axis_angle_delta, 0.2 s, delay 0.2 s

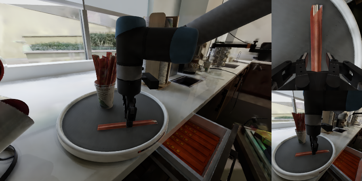R 581 185 56, 0 1 -100, -63 78 0, 40. Camera 427 456 309, 40 -82 -41, -89 -45 4

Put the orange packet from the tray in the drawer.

position: 0.0 -0.2 -1.3; rotation: -0.06 0.99 -0.14 0.4; gripper: 4.0
